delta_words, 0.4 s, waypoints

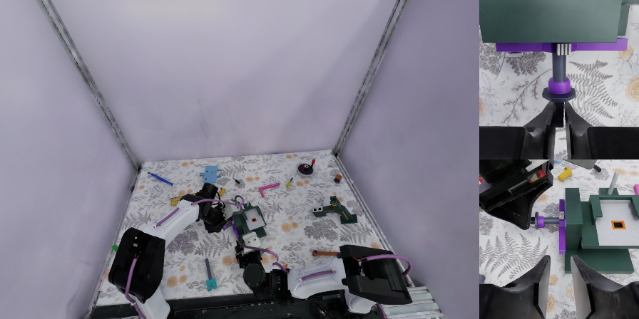R -9 752 314, -36 13 93, 93 -1 36, 23. L -100 818 397, 45 88 13, 34 -3 -94, 9. Camera 879, -1 72 70, 100 2 0

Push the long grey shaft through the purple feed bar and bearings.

R tipaway 0 open 1 L right 8 down 11 away 9 tipaway 1 cw 1 tipright 1 close 9
